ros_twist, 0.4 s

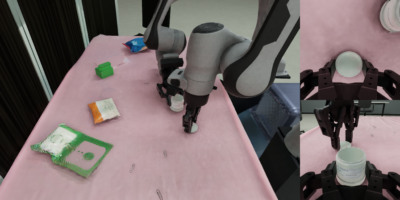R 413 70 24, -19 94 -29, 98 19 -1, 47. L 368 185 22, -1 0 -100, -44 -90 0, 46. Camera 481 653 507, 5 -77 -64, -100 -6 0

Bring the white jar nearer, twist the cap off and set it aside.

right_twist: {linear: {x: 0.001, y: 0.000, z: 0.001}, angular: {x: 0.00, y: 0.00, z: 0.00}}
right_gripper: {position: 0.007}
left_twist: {linear: {x: 0.000, y: -0.001, z: 0.000}, angular: {x: 0.00, y: 0.00, z: 0.00}}
left_gripper: {position: 0.006}
